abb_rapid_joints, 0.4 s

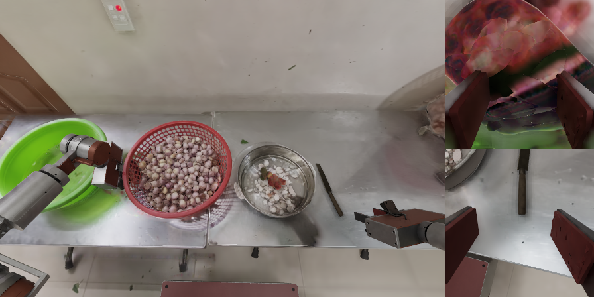R joints 107 -65 -89 -100 35 88 -6, 467 -406 153, 45 16 -88, 20 -98 -8, 55. L joints -127 -85 119 -43 -21 66 71, 656 423 19, 15 -2 -99, -99 -5 -15, 41. Camera 303 3 796, 52 3 -85, 1 -100 -2
T_ROB_R: MoveAbsJ [106.6,-64.5,-88.7,-99.9,34.9,88.2,-5.6], vmax, fine, tool0;
T_ROB_R: g_MoveTo 55.2;
T_ROB_L: MoveAbsJ [-126.9,-84.6,119.0,-42.7,-20.7,66.4,71.3], vmax, fine, tool0;
T_ROB_L: g_MoveTo 40.5;

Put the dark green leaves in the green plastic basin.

T_ROB_R: g_MoveTo 55.4;
T_ROB_L: MoveAbsJ [-126.5,-84.5,119.1,-43.3,-20.4,66.1,71.2], vmax, fine, tool0;
T_ROB_L: g_MoveTo 25.1;
